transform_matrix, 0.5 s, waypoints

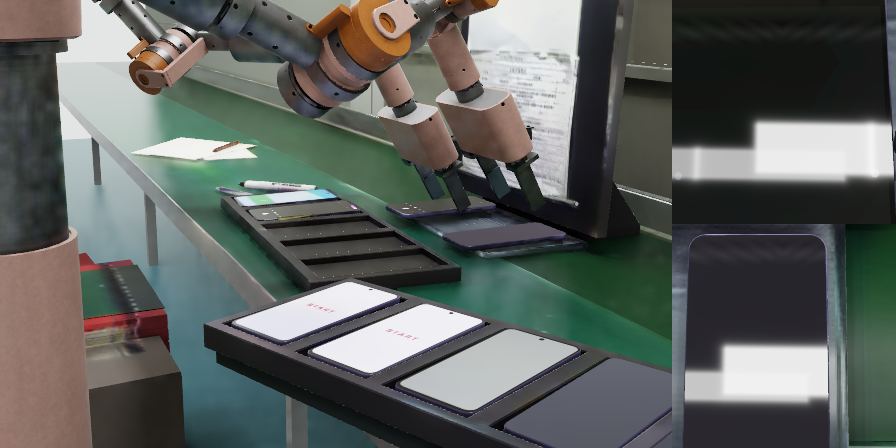R 668 -93 78, 50 0 -87, 0 -100 0, 78. L 663 92 38, 49 0 -87, 1 -100 0, 75. Camera -8 -1112 330, 36 90 -24, 93 -37 0
right matrix: 0.868 0.001 0.496 0.668 0.001 -1.000 -0.001 -0.093 0.496 0.002 -0.868 0.078; gripper: 0.078
left matrix: 0.873 0.005 0.488 0.663 0.004 -1.000 0.003 0.092 0.488 -0.001 -0.873 0.038; gripper: 0.075

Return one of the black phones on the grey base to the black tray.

right matrix: 0.868 0.001 0.496 0.668 0.002 -1.000 -0.001 -0.093 0.496 0.002 -0.868 0.078
left matrix: 0.863 -0.022 0.504 0.570 0.001 -0.999 -0.045 0.073 0.505 0.039 -0.863 0.077; gripper: 0.058
